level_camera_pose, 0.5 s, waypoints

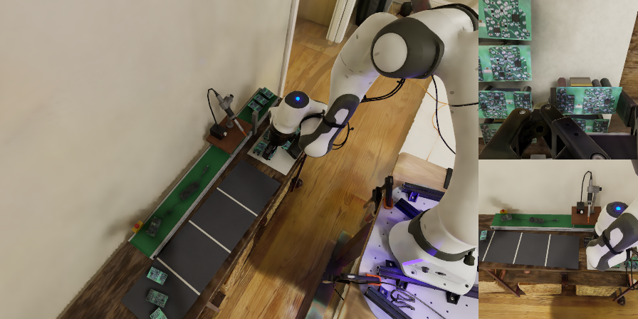R 126 963 608, -14 99 8, -55 -2 -83, 61. Camera 993, 0 86 51, 100 0 0
R531741402486599508445498417061

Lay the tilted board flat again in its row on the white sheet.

R531742403486599509444500417021
